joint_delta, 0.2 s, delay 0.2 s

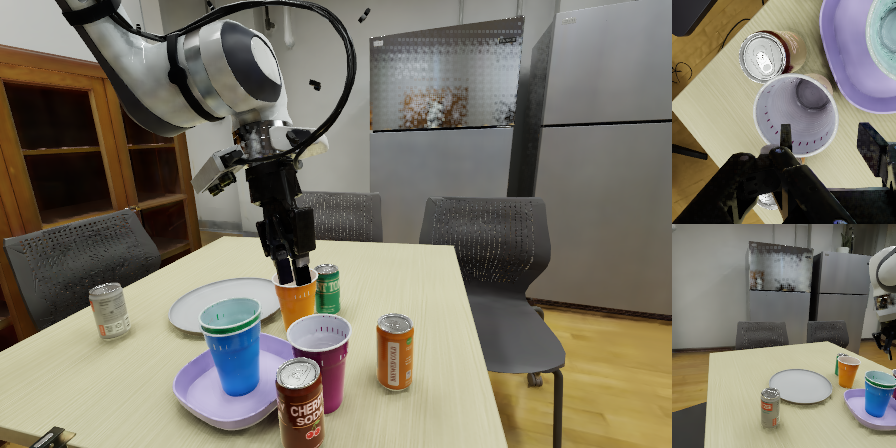R joints -23 1 10 -140 -21 130 41, 411 -148 189, -22 -23 -95, 60 73 -31, 51. Camera 1 -317 384, 94 23 -26, 23 -97 -4

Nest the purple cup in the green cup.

R499533495513473515534499
